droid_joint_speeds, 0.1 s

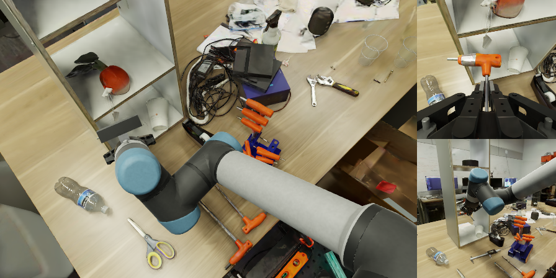R joints -173 -79 110 -160 -102 16, 632 164 325, 64 -13 -76, -21 -98 -2, 5. Camera 214 228 1048, 36 -28 -89, -64 -76 -2

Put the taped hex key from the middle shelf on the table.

[0.58, 0.15, 0.17, -0.17, -0.31, 0.43, 1.00]
